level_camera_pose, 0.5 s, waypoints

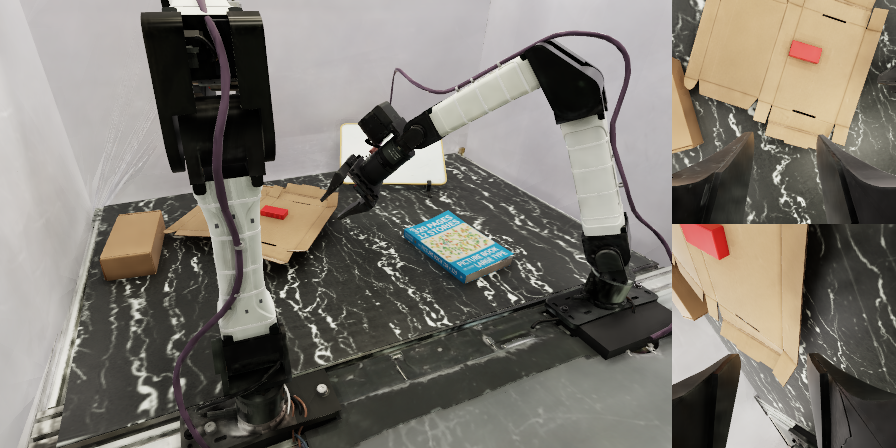R -2 411 783, -67 72 21, 68 70 -22, 50. L -186 178 719, 1 68 73, 100 -1 0, 42. Camera 506, 0 51 86, 100 0 0
R500603446433572521568570478050 L453545430501568573600499500042

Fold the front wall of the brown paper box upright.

R500604446434572521569569477051 L454545430501568573600499500042
